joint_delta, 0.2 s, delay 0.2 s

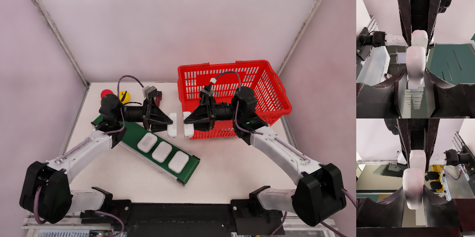R joints 24 74 53 21 -68 89, 206 -28 342, -3 100 -1, 2 -1 -100, 28. L joints -23 75 48 38 69 -100, 215 31 335, 0 -100 1, 0 1 100, 27. Camera -140 -8 872, 56 2 -83, 0 -100 -2

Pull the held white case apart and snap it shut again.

R500501503490512492472 L501507514497501503473
